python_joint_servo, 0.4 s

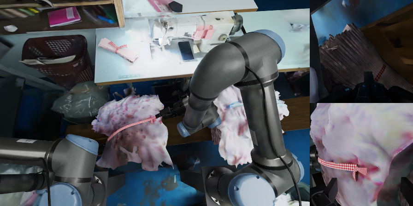R joints -66 -146 -133 25 144 17, 354 -42 -64, -19 80 -57, 14 -56 -82, 88. L joints -7 -178 -112 -215 -70 121, 228 292 -201, 25 -81 -54, 56 57 -60, 0. Camera 95 22 792, 38 -4 -92, -4 -100 3
right.servo_j([-1.156, -2.553, -2.326, 0.428, 2.506, 0.303])
right.gripper.move(0.088)
left.servo_j([-0.124, -3.107, -1.951, -3.759, -1.221, 2.108])
left.gripper.move(0.000)

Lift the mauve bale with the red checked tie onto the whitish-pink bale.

right.servo_j([-1.122, -2.619, -2.298, 0.508, 2.497, 0.356])
left.servo_j([-0.215, -3.212, -1.877, -3.743, -1.138, 2.233])
